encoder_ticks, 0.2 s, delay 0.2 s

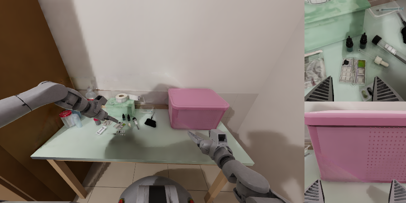R joints -114 0 5 -147 3 -34 3, 331 -256 118, 94 0 -34, 0 -100 0, 118. L joints 34 74 34 -106 -79 62 1, 460 315 106, 53 -24 -82, -40 -92 0, 72. Base. Camera -119 25 597, 86 0 -50, 0 -100 0
756,2044,2110,370,2079,1662,2085,118,2434,2886,2432,847,1144,2748,2063,72,0,0,2048

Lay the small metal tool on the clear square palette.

756,2044,2110,370,2079,1662,2085,118,2448,2913,2418,825,1122,2749,2070,80,0,0,2048
